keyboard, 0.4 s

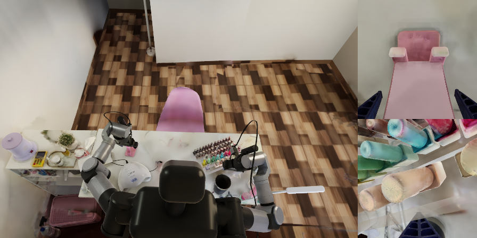R 281 1264 485, -38 89 24, 92 39 0, 0. L -333 1313 660, 3 99 15, 98 -1 -18, 88. Camera 1392, 0 83 56, 100 0 0

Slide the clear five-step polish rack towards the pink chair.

R> a25 f2 w29 i1 e11 l1 L> d23 r100 s11 i7 e3 l10
